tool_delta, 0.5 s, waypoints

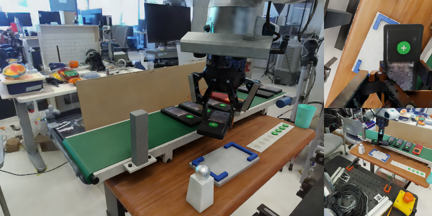R 123 189 416, -2 100 -1, -89 -2 45, 53. Camera 295, 1 37 93, 100 -2 0

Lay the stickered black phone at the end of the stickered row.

R476590506503498426483
